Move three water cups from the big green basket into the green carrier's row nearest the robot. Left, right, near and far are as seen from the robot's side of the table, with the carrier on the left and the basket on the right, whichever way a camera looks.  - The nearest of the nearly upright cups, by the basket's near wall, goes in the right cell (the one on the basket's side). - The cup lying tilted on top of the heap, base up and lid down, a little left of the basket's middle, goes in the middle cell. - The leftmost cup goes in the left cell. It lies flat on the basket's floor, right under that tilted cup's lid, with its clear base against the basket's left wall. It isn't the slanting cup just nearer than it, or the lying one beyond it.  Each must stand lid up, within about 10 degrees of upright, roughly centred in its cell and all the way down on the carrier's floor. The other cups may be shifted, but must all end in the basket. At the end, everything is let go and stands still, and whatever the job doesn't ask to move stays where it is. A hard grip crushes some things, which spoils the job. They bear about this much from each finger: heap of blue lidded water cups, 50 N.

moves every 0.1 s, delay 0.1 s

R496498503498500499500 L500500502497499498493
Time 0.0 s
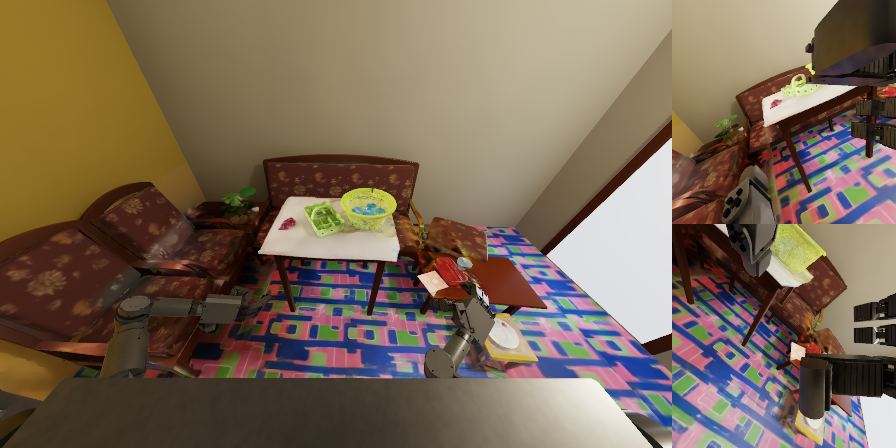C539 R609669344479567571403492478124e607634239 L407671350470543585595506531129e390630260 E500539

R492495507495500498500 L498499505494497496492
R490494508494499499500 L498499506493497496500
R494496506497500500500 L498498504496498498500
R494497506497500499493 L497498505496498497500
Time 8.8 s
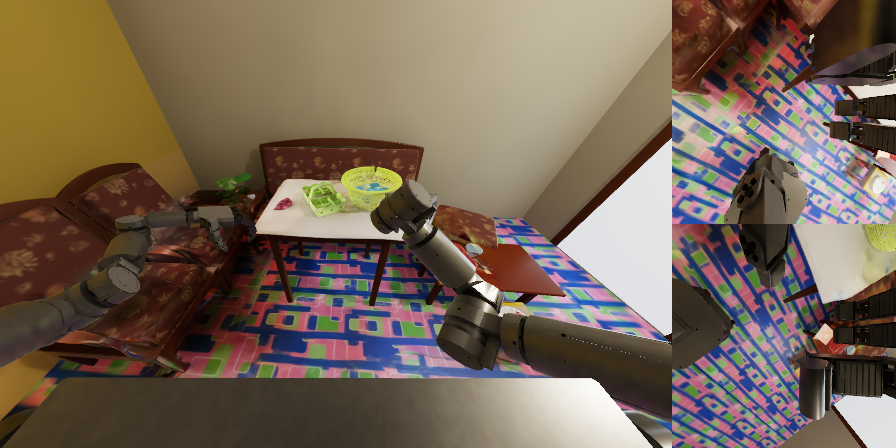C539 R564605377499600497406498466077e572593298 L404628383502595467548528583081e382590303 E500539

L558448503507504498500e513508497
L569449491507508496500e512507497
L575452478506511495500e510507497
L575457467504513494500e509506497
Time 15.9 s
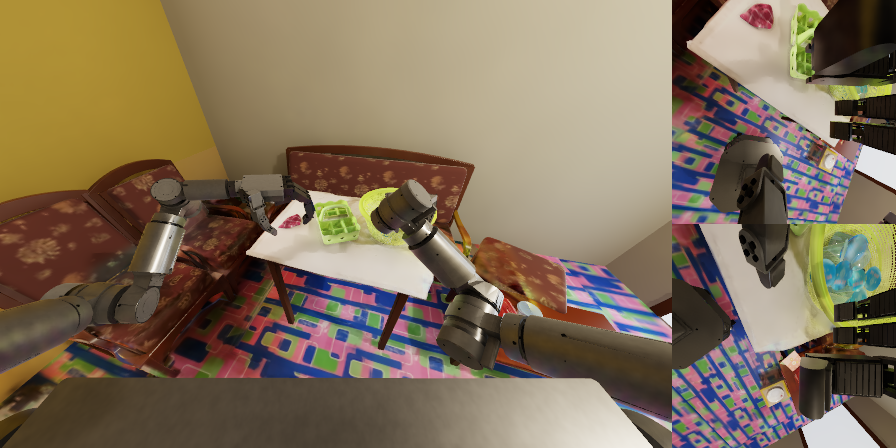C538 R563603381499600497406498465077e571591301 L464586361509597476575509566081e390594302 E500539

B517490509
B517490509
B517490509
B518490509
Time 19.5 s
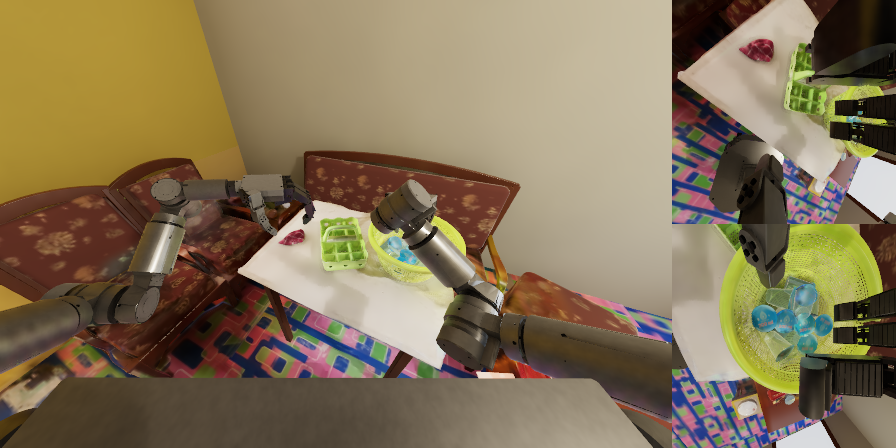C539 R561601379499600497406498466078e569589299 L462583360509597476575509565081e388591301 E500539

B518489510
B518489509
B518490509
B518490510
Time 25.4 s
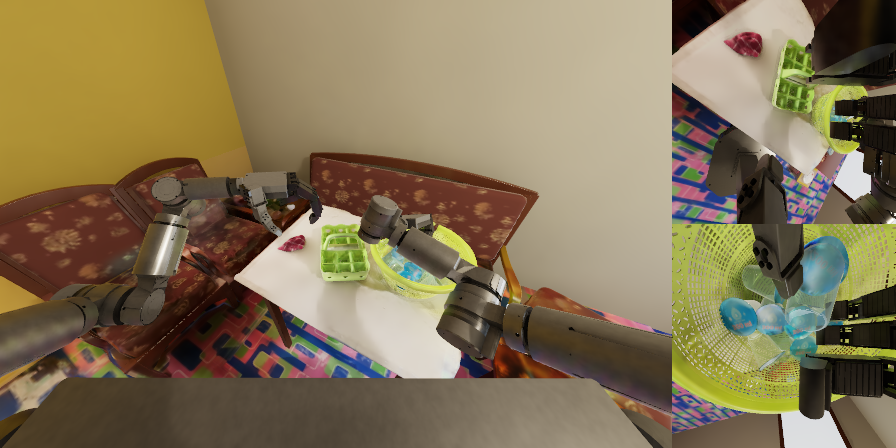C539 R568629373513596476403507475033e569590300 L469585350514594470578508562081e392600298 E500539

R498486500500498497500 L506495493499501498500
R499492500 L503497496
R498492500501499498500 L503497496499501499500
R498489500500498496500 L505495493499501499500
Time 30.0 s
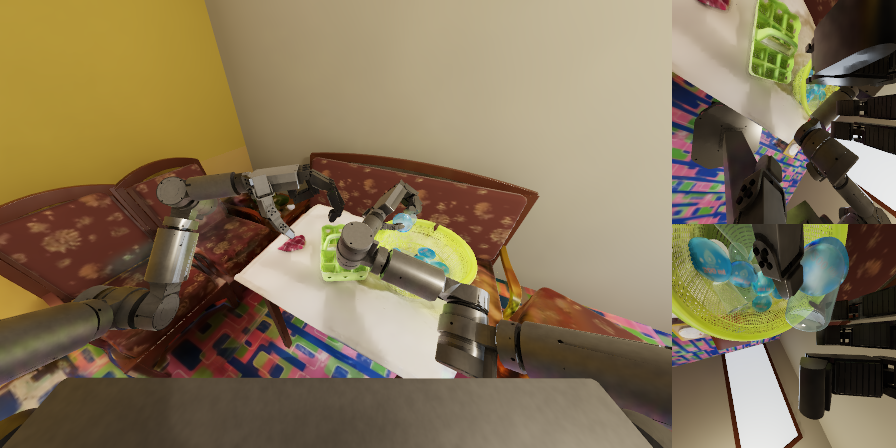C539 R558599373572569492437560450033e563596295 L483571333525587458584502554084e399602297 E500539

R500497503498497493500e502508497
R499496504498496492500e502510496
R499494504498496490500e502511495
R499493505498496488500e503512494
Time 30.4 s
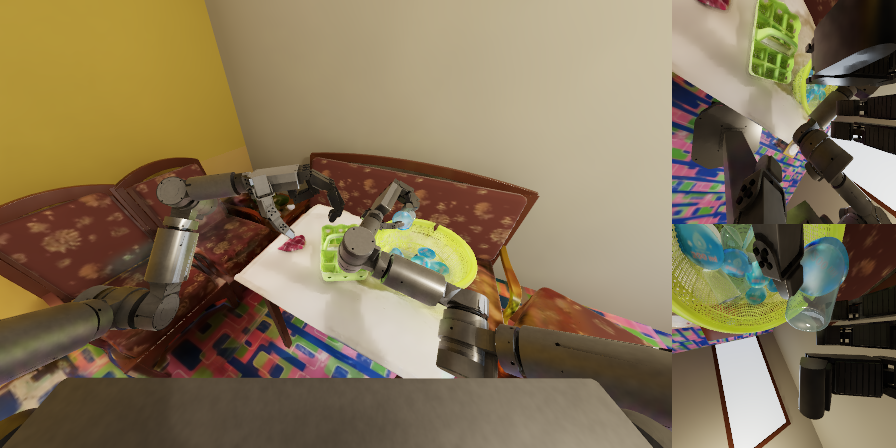C539 R557597374580560494447565445033e564599293 L483571333525587458584502554084e399602297 E500539

R499491505498496486500e503514492
R499488503497496484500e504517491
R499486502498496482500e505518490
R499484502499496481500e506519488
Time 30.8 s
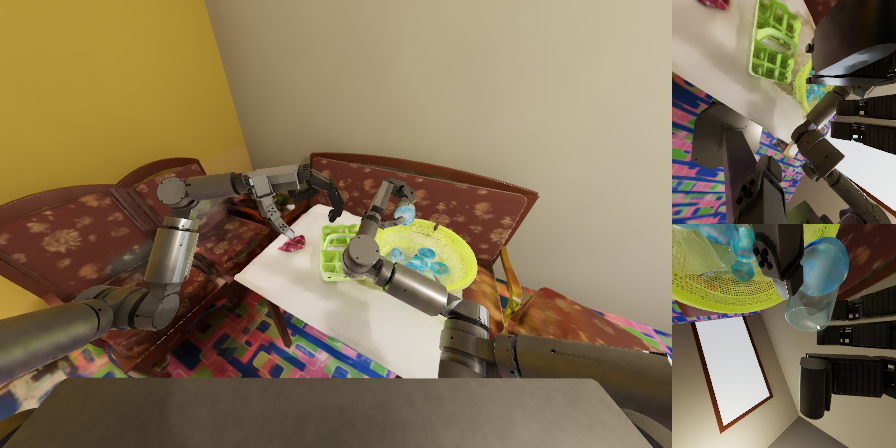C539 R556592376592540497467573440033e565605290 L483571333525587458584502554084e399602297 E500539

R498481500499497479500e506520487
R496479497500498477500e506520485
R495478495501498475500e507521484
R494476492502499473500e507521482
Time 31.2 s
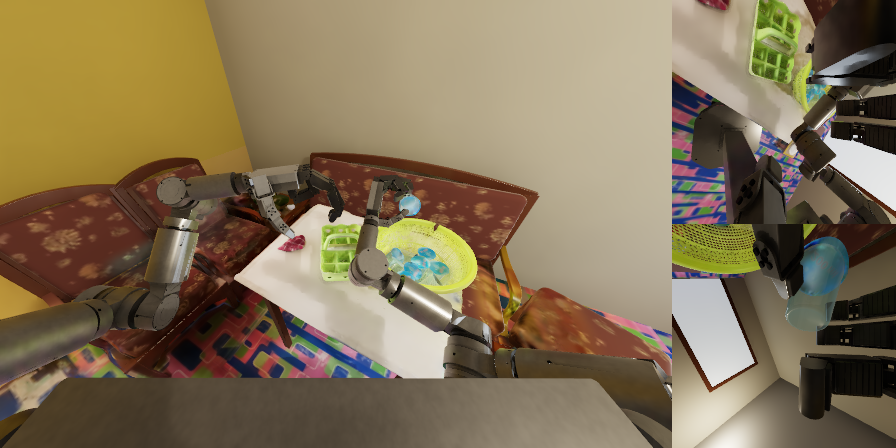C539 R555583375600507501495579439033e567613284 L483571333525587458584502554084e399602297 E500539

R493475489502501472500e507520481
R490475485503503471500e506519480
R487476482504504470500e506519478
R484477479505505468500e507519476
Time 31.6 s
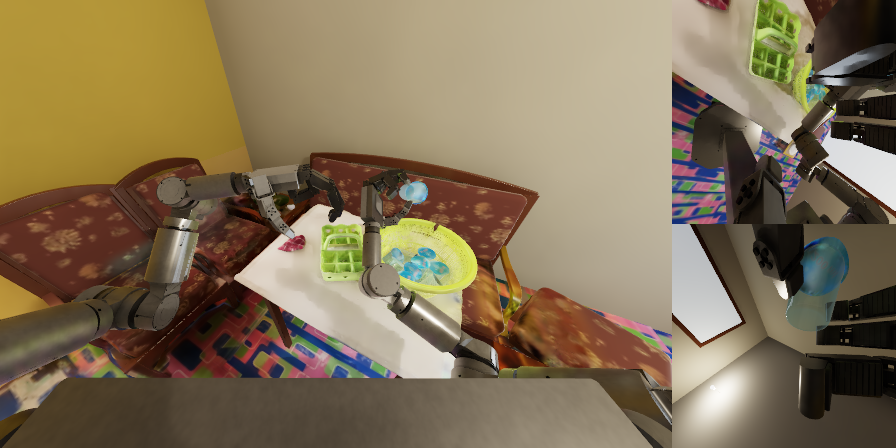C539 R551571370593464498528576442033e570621276 L483571333525587458584502554084e399602297 E500539

R482480477505505468500e508518475
R478483475505506467500e508517475
R475488473506508467500e507515474
R472493472507508466500e506514474
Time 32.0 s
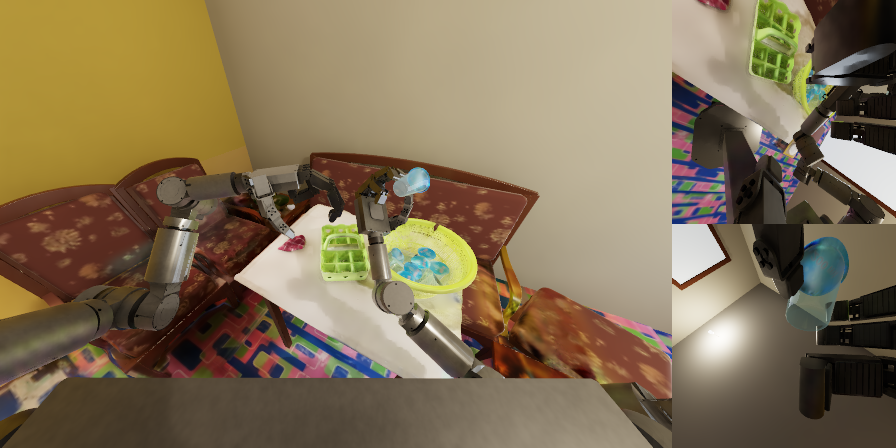C539 R542563359564425485557559443033e573628266 L483571333525587458584502554084e399602297 E500539

R470499472507508466500e507513473
R469505472507508467500e507511473
R468511473507509466500e507510473
R468518475507508467500e507509474
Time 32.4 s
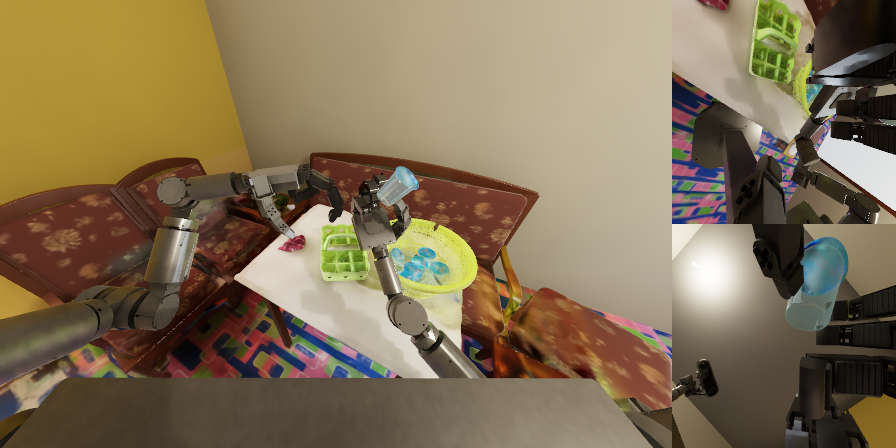C539 R529562347516406470573532440033e576633255 L483571333525587458584502554084e399602297 E500539

R470523477507507468500e506507474
R472527478507507468500e506506475
R475532480507507470500e506505476
R478535482506506472500e505504477
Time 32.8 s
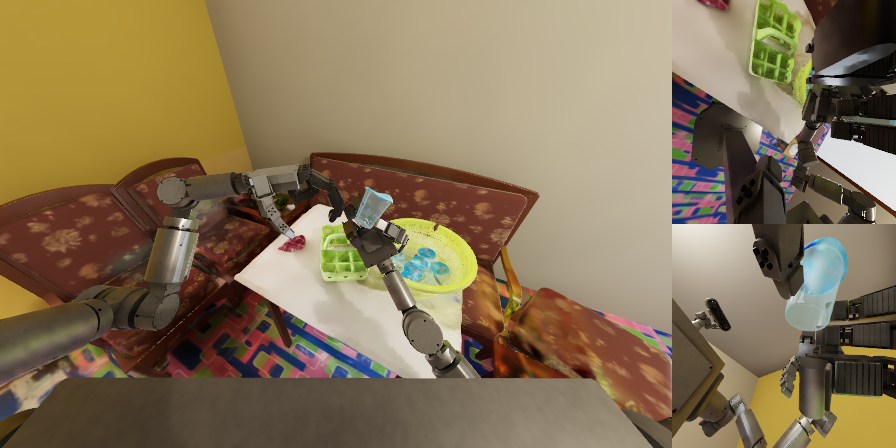C539 R516573337467415460574503433033e579636244 L483571333525587458584502554084e399602297 E500539

R480537483506505472500e505503478
R485536485505504475500e505502480
R488536487505504477500e504501482
R491534489504503479500e503501483
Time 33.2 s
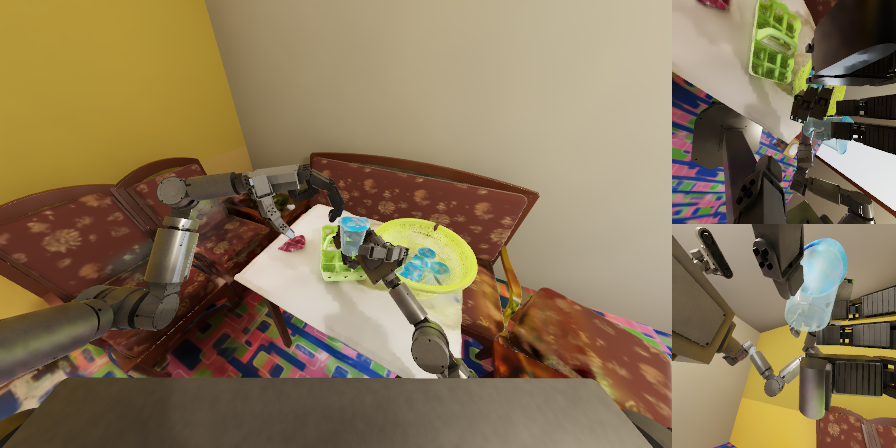C539 R508588330434439457566481427033e581637235 L483571333525587458584502554084e399602297 E500539

R494530490503502482500e501500485
R498524491501501487500e501500487
R499520493501501490500e502500490
R499515496501501492500e501500493
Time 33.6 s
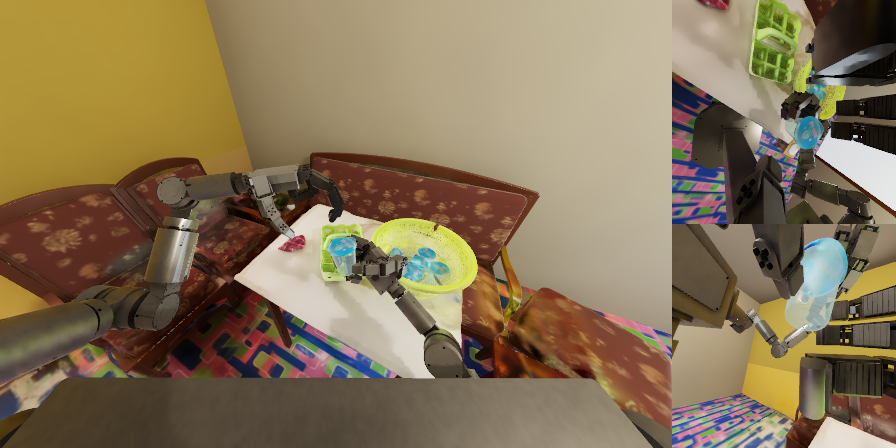C539 R506600326419460456557469424033e582637230 L483571333525587458584502554084e399602297 E500539

R500509498501500496500e500500496
R500504499e500500499
hold
hold
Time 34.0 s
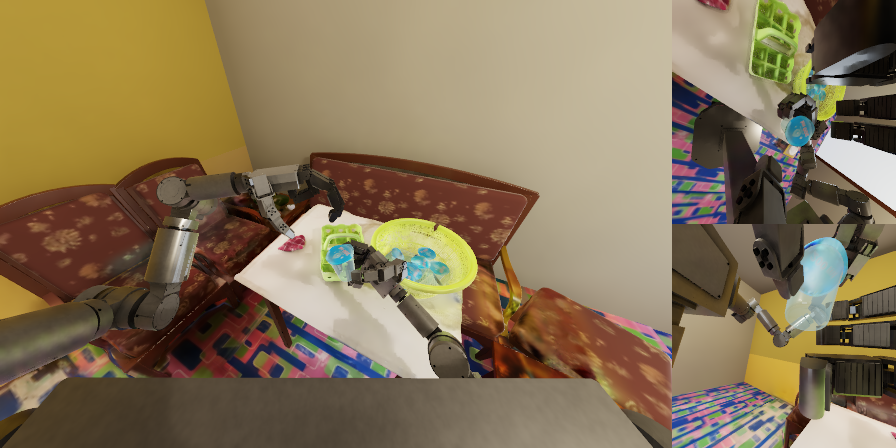C539 R506604325417466456554466423033e582637228 L483571333525587458584502554084e400602297 E500539

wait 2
L505504499
L509508498
L511509497
L511509497
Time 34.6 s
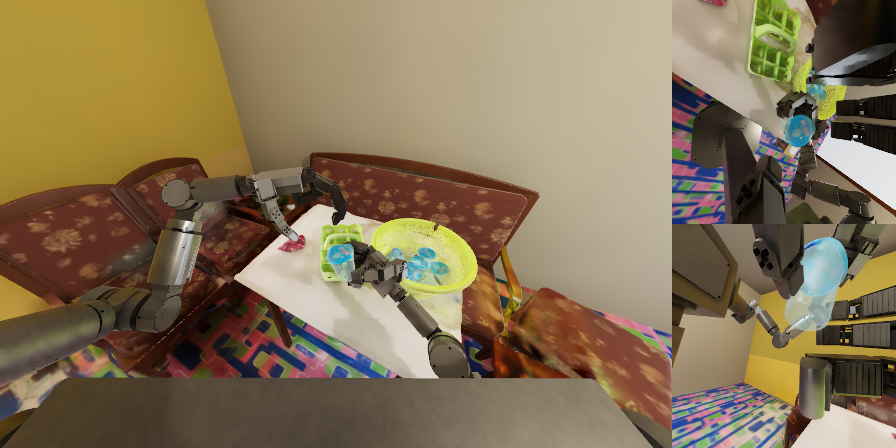C539 R506604325417465456555466423033e582637228 L485573332524587457584503554084e401603297 E500539

L510508497
L510507498
L510508498500500499500
L511509497
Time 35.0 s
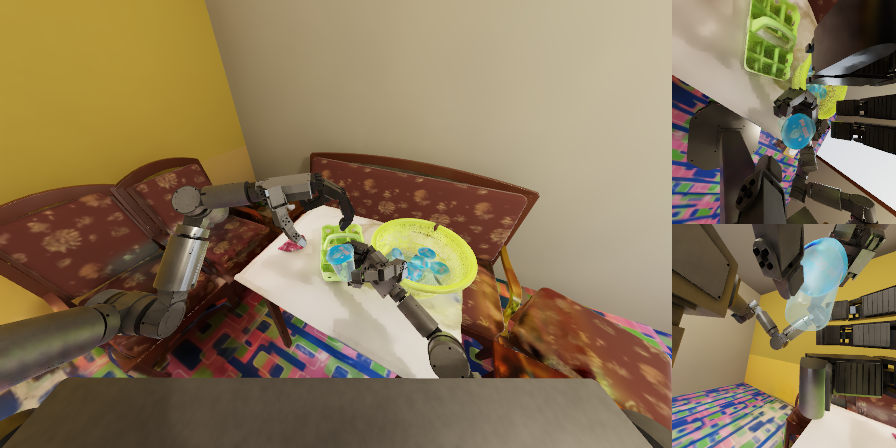C539 R506604325417465456555466423033e582637228 L490576331525587458584502554085e403606295 E500539

L511509497
L509507497
L508508497
L509510498
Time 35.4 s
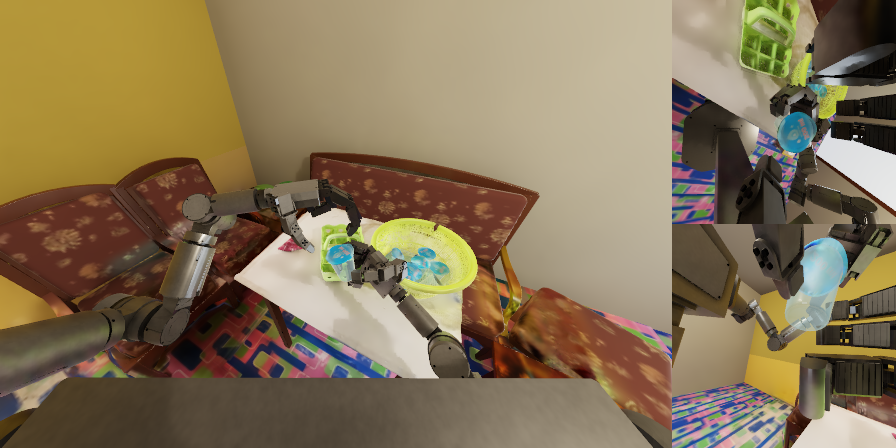C539 R506604325417465456555466423033e582637228 L494580330525587458584502554085e405608293 E500539

L510511498
L509509497
L508510497
L507512498
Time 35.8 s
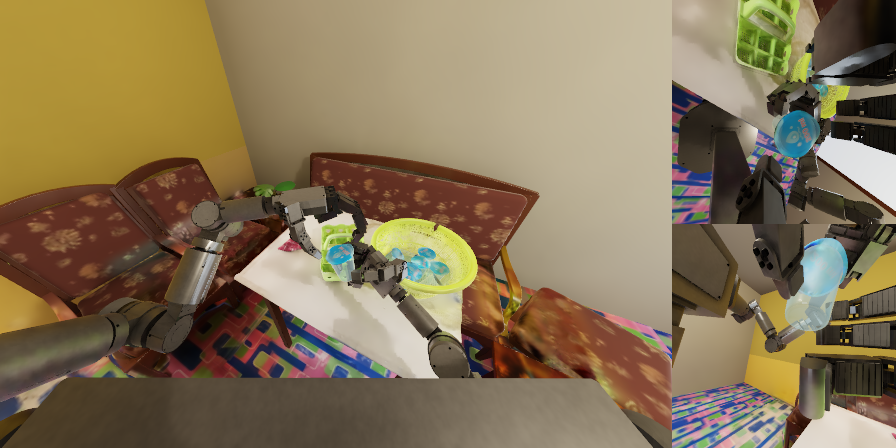C539 R506604325417465456555466423033e582637228 L498583329525587458584502554085e407610291 E500539

L506511498
L506511498
L506513498
L503509498
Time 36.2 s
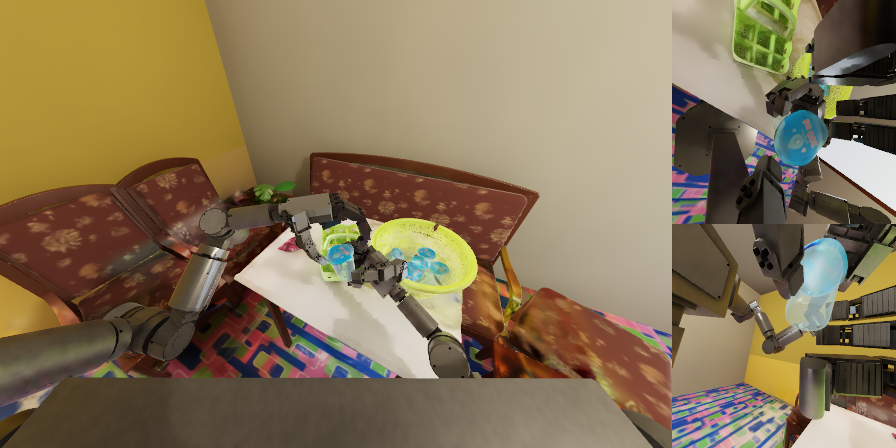C539 R506604325417465456555466423033e582637228 L500588328525587458584502554085e409613288 E500539

L502508499
L503511499
L503508499500500500460
L501503500500499500460
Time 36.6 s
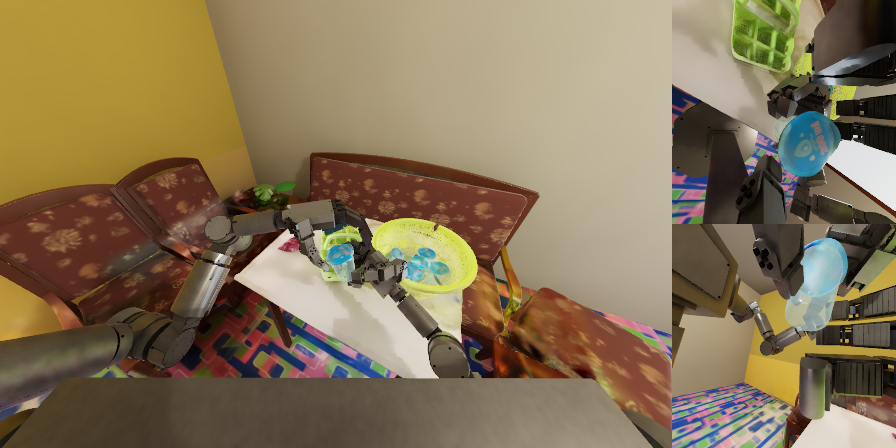C539 R506604325417465456555466423033e582637228 L502592328525587458584502553067e409614286 E500539

L500500500500499500495
L500500500500500500495
hold
hold
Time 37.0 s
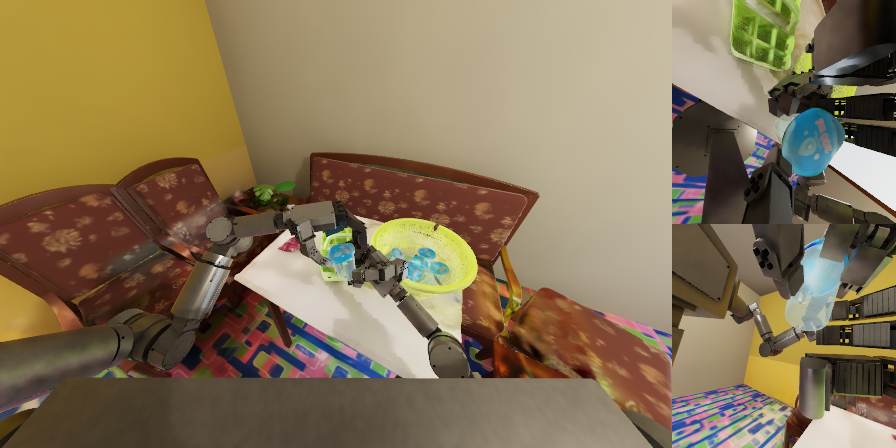C539 R506604325417464457555467423033e582637228 L502592327525587457584502554045e409615286 E500539

hold
hold
R500500500500500500540
R500500500500500500540
R500500500499500500519
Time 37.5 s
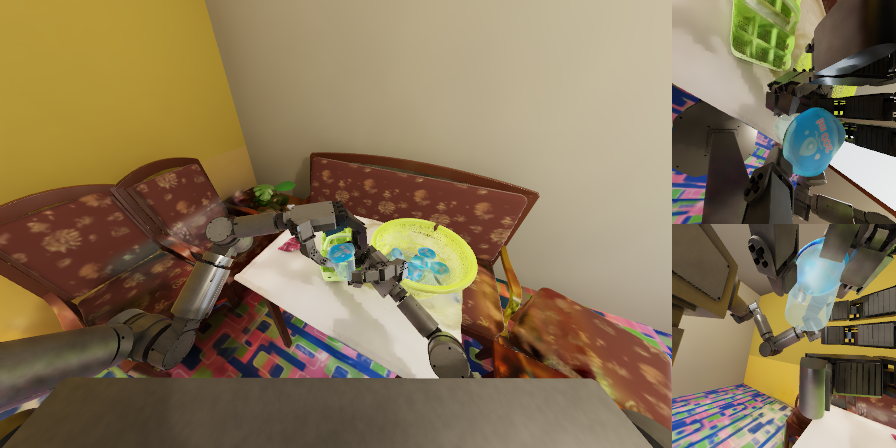C539 R506604325417465456555467423053e582637228 L502593327525587458584502554044e409615286 E500539

hold
hold
hold
hold
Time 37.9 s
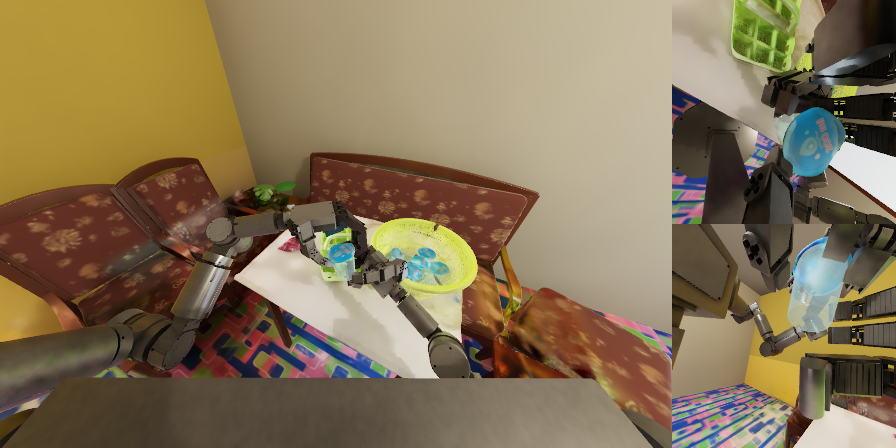C539 R506604325417465456555466424063e582637228 L502593327525587458584502554044e409615286 E500539

hold
R506500501501502497500
R512501501501503494500
R514500502500504494500
R510500502500503496500
R510501501500503495500
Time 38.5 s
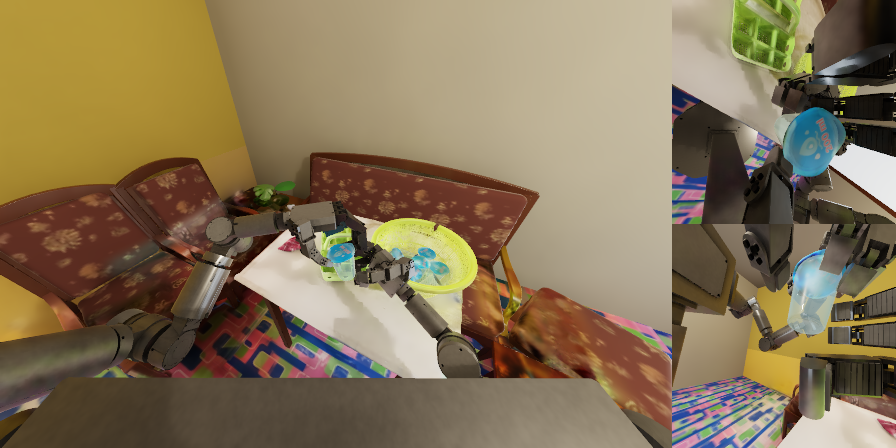C539 R510603325414471459550464421064e579636225 L502593327525587458584502554044e409615286 E500539

R513501501500503494500
R514500502500503494500
R510500501500502495500
R508500501500502496505 L495501504500499500500
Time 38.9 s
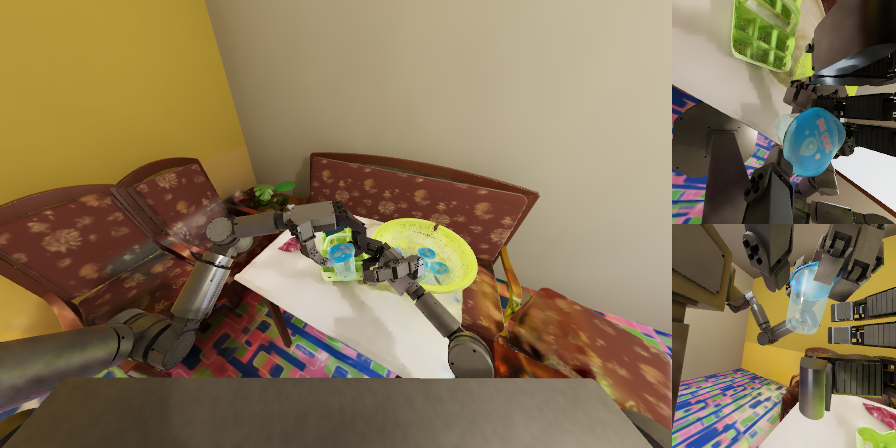C539 R515603326410478463543460419064e577635223 L502593327525587458584502554044e409615286 E500539

R509500501501502496505 L490501507501497501500
R510499502501502495500 L489500508501497501500
R510499502501501495500 L489500509501497501500
R508499501501501496500 L491500507
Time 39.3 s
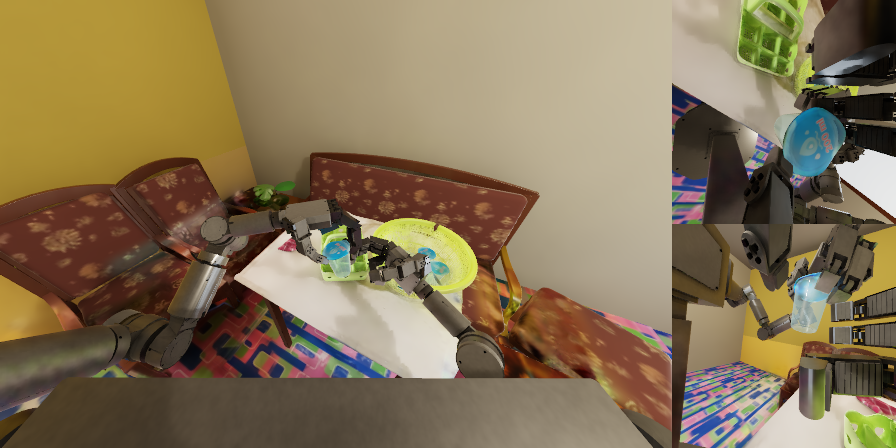C539 R518603326408484465539458418067e577635223 L499593330525588459582502557044e407615286 E500539

R507498501501500496500 L495504508500497501500
R508496501502498496500 L498507510501495501500
R509495501503498495500e520507513 L499509511501495501500
R509495500503498495500 L499509511501495501500
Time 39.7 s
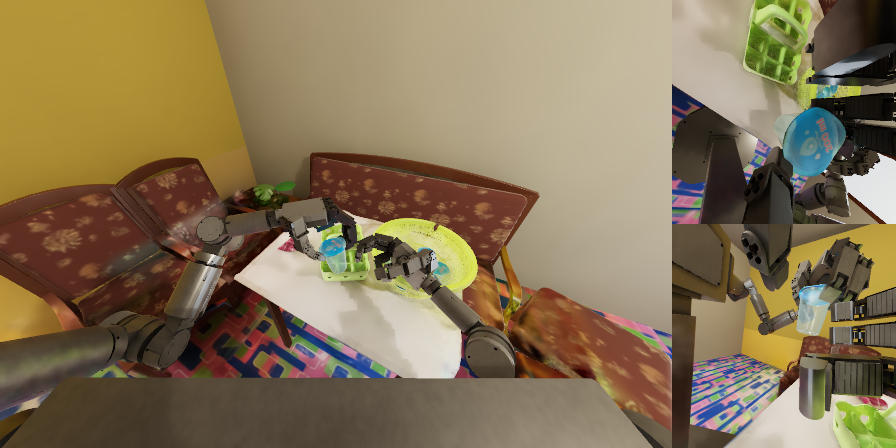C539 R522601327407491464536458417067e579636226 L497594334526589462579502561044e406616286 E500539

R507497500502498495500 L499506509501496501500
R506496500502497496500 L501507508501496501500
R507494501503497496500 L502509509501496502500
R507493501503496496500 L503510510501496502500
